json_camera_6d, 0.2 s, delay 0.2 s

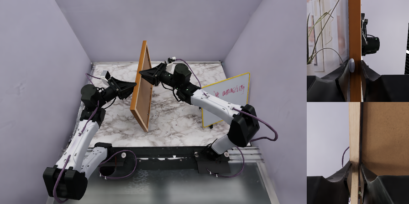R -51 -143 648, -85 -47 23, -2 46 89, 15. L -93 -80 621, 77 -58 26, -7 -48 -87, 21. Camera 853, 0 -49 -87
{"right": {"position": [-0.051, -0.143, 0.648], "rotation": [0.523, -0.751, 0.403, -0.017, 0.463, 0.886], "gripper": 0.015}, "left": {"position": [-0.093, -0.080, 0.621], "rotation": [-0.635, -0.655, 0.410, -0.069, -0.480, -0.874], "gripper": 0.021}}

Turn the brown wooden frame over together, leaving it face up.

{"right": {"position": [-0.073, -0.154, 0.674], "rotation": [0.537, -0.736, 0.413, 0.011, 0.496, 0.868], "gripper": 0.000}, "left": {"position": [-0.111, -0.092, 0.637], "rotation": [-0.666, -0.631, 0.397, -0.021, -0.516, -0.856], "gripper": 0.000}}
